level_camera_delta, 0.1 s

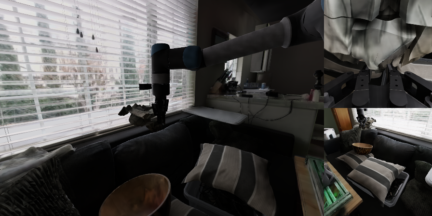R -6 172 554, 0 100 0, 39 0 92, 26. Camera 726, 0 21 98, 100 2 0

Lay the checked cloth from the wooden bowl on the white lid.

R518511630500518501474
